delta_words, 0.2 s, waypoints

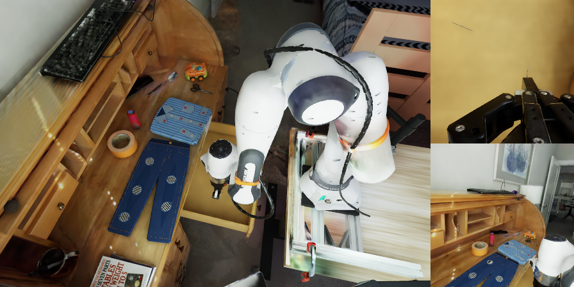R 14 992 391, -1 100 0, -23 0 -97, 1. Camera 1109, 0 85 53, 100 0 0

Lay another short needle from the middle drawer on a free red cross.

R right 14 up 16 near 3 tipright 1 close 1
